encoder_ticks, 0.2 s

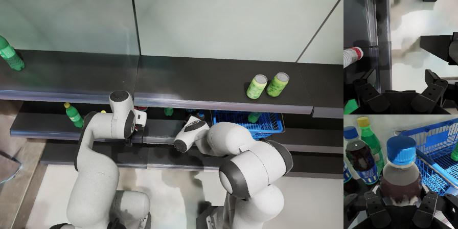R joints 91 2 -64 -146 -101 140 99, 511 -107 180, 76 -35 -54, -44 -89 -5, 62. L joints 1 -41 -1 -154 0 112 45, 324 251 303, -1 0 -100, -100 -1 1, 85. Camera -137 47 1250, 54 1 -84, 5 -100 2
3082,2072,1315,390,895,3636,3174,62,2057,1577,2036,299,2043,3318,2562,85

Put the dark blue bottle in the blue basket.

3078,1927,1318,344,818,3556,3173,22,2057,1577,2036,299,2043,3318,2562,85
